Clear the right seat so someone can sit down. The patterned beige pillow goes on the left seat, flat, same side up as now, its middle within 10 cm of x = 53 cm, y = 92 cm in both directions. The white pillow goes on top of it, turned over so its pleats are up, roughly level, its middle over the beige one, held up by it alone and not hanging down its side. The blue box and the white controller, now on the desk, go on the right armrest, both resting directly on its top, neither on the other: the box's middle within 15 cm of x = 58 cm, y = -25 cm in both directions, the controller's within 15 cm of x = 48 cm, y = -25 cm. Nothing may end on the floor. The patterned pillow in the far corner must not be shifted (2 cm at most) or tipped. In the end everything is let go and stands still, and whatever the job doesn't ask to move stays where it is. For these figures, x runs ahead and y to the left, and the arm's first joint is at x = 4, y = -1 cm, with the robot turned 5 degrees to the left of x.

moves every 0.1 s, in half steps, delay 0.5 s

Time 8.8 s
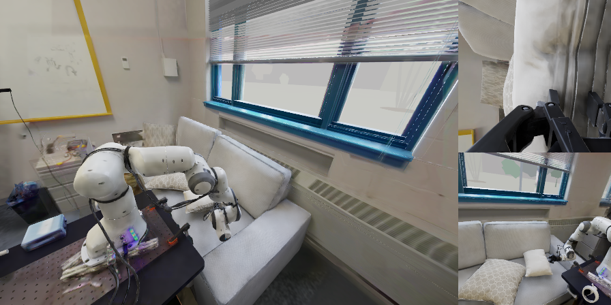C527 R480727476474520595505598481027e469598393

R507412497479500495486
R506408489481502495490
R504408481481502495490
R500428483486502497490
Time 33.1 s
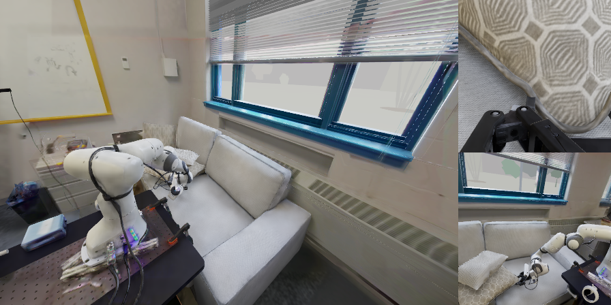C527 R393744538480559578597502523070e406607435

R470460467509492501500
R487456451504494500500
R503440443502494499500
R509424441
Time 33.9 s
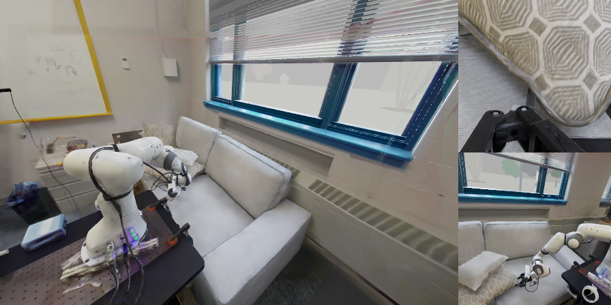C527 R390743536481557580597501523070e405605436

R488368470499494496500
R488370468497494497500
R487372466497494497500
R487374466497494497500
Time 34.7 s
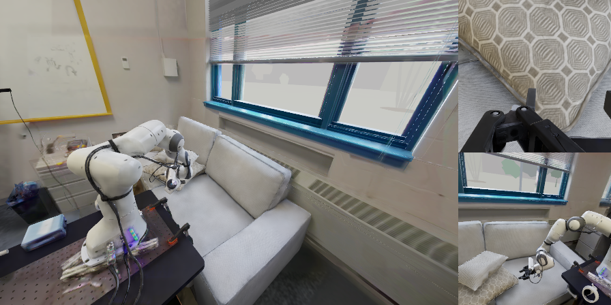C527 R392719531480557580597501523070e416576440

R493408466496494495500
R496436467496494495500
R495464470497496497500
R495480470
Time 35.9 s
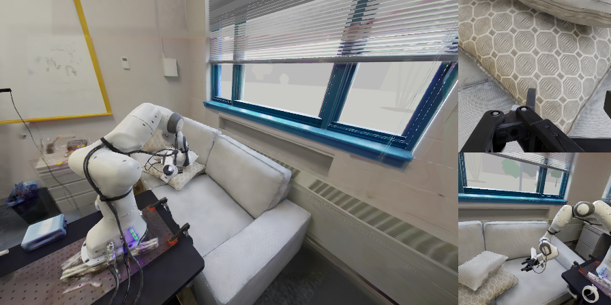C527 R390692528479559578597501525070e418550436

R499506503
R499506503
R499506503
R499506503
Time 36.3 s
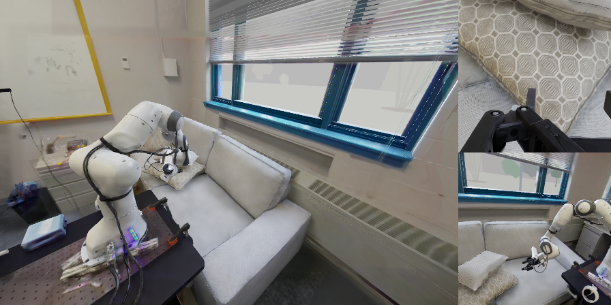C527 R390690526479559578597500526070e419548435

R499506503
R499506503
R499506503
R496504506e497506503
R485500512504496500500e491506505
R466492522508490503500e483506507
R441482536513484506500e472508511
R411472547519476510500e458510514
R382464555524470517500e446512517
R352456556526464522500e436516517
R326450549527458526500e426518518
R300444537526450528500e414518516
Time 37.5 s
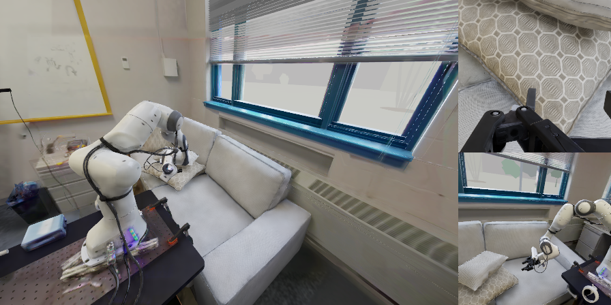C527 R389690526478559578596500527070e418547435

R276438519524442534500e407520515
R251434494519434538500e399520511
R230432463512426541500e393522507
R218432425505416541500e389522500
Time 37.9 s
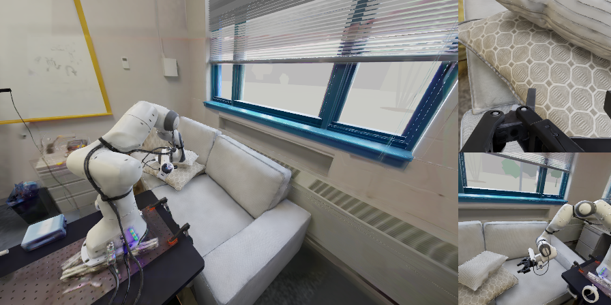C527 R371684533463549579591502541070e411548437

R299454435501438530500e418520500
R298458405494432528500e414520495
R289456366487420528500e413522491
R265454310480402527500e399524484
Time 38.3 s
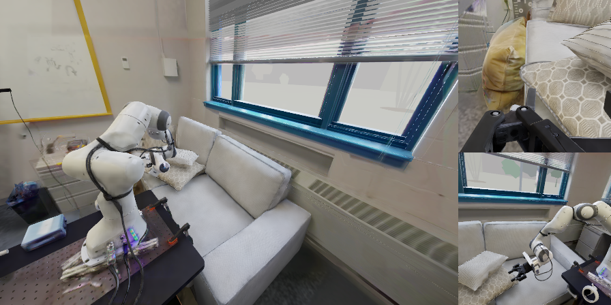C527 R338674535436532570575508566070e399550438

R325470347481424518500e420520486
R331478315477418511500e410520479
R345480277470408505500e406522472
R394488320474426504500e430520480
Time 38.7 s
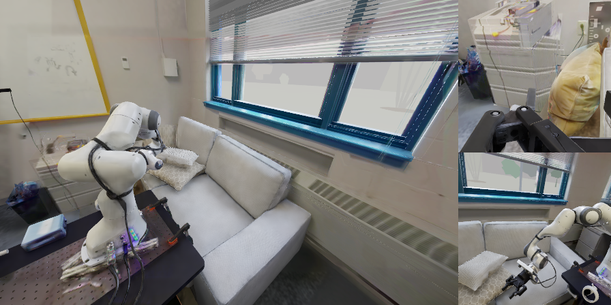C527 R302665524412519543546515587070e386551438

R400494288468416495500e420522471
R418500251464404486500e413524463
R438506204459388473500e403526454
R463510278469416476500e423522461
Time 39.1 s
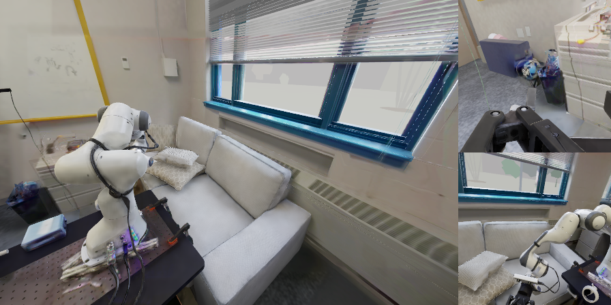C527 R272658498401512503506525597070e373553435

R490516276471414464500e421522456
R525520273471408453500e423522451
R562524257472396440500e417526442
R584530263479392429500e414526433
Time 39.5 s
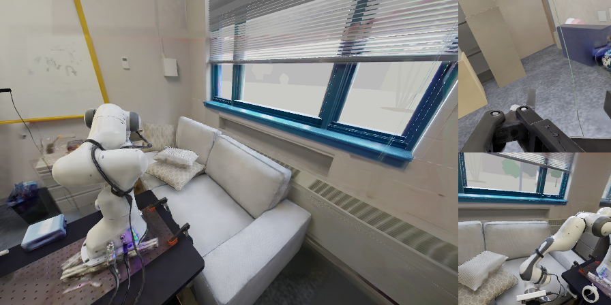C527 R255656465409510461467537587070e362554431

R603532286487396423500e413528426
R619530321496400418500e419528424
R630526361504408417500e429526427
R634520398511416418500e438526430
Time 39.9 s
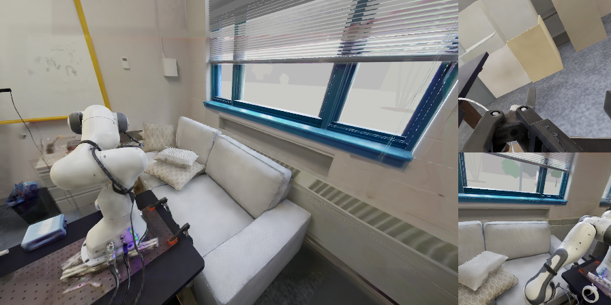C527 R250657429436514424441554560070e350556424

R630512432517424423500e447524435
R621506459521432427500e453522441
R610502479526440434500e461520444
R594498493527448442500e466518451
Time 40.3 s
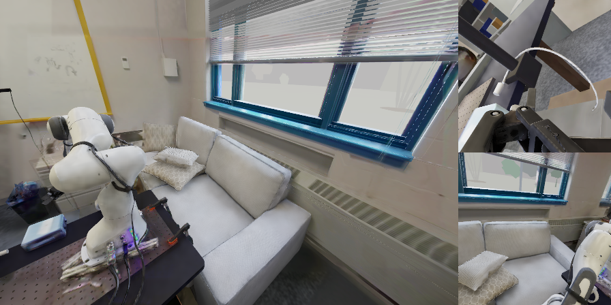C527 R262661395487522403441577525070e338558414

R581494503523458450500e473518459
R565490511520466458500e479516467
R551490516516476468500e485516478
R538490520512482476500e491514488
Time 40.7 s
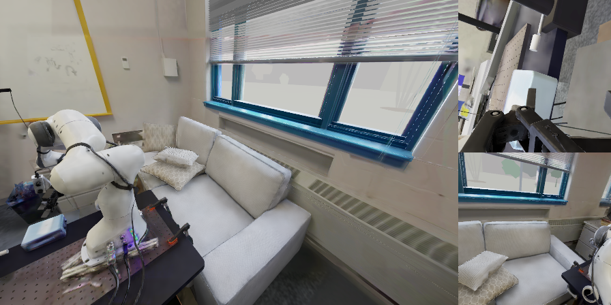C527 R278663381530526408462592514070e331560405

R530490521507488480500
R525490520504490483500
R524490517505492485500
R524490517503492486500
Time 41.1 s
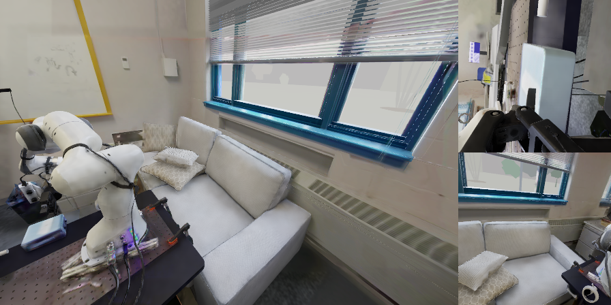C527 R286664378551528418477596518070e327560399

R518492512502494489500
R512494508501496491500
R506498504
hold
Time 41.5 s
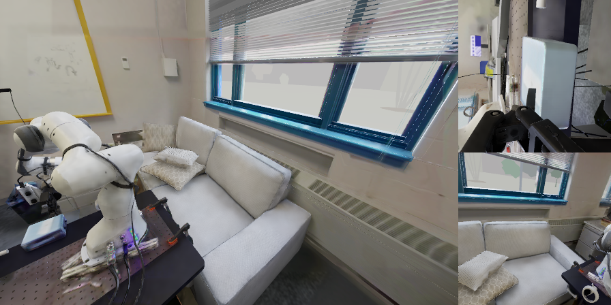C527 R288664379554528421480596520070e326561398

hold
hold
hold
hold
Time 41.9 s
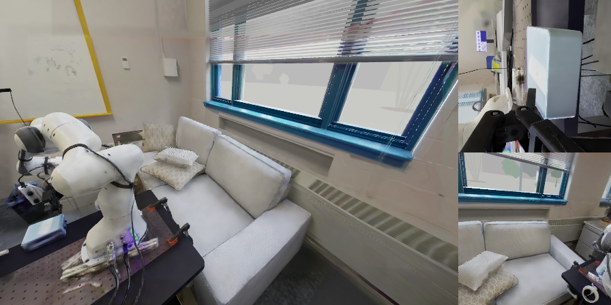C527 R290662381558526422484597520070e326562398

hold
hold
hold
R509504484492498495517
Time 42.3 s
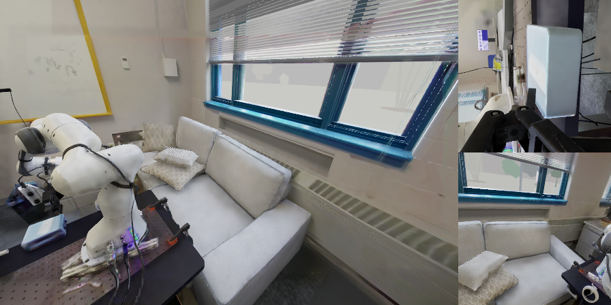C527 R290663381558525423485597520070e326563398

R518508469483496489517
R526514458476494483516
R526522451474496482506
R515520462480498486500
R510516466484500491500
R505508470486502492500
R504500471487502494500
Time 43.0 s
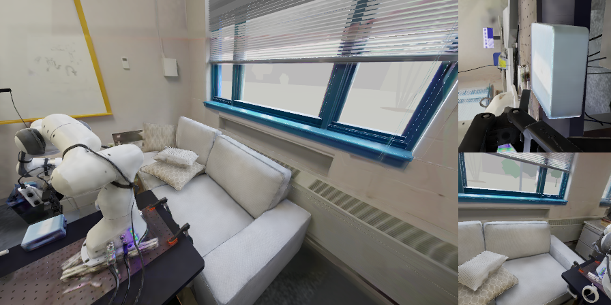C527 R292662379560520423488598517084e326565398

R499498477490504497500
R499498477492504497500
R499498477493504498500
R501498474492506497500
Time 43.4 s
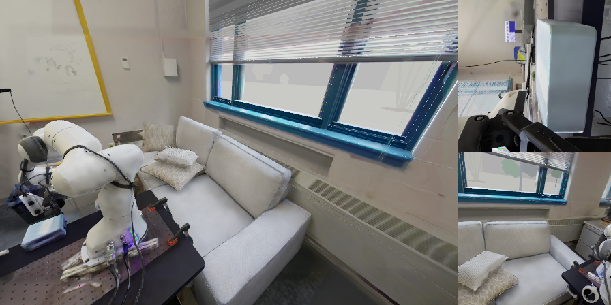C527 R297665374564508424496600507087e325572397

R504498471492506497500
R505498470492506497500
R504496473492506497500
R501494476493506498500
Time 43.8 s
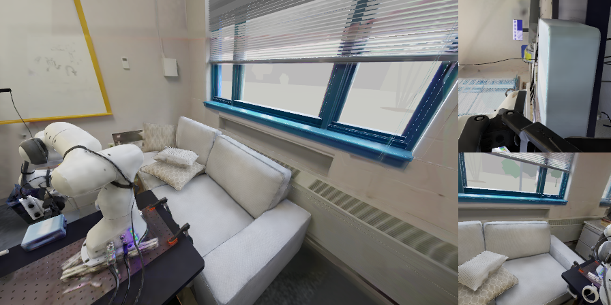C527 R299666372565504424498600504087e325574397

R498494479494506500500
R497494482496506500500
R495492483496506500500
R495494483496506500500
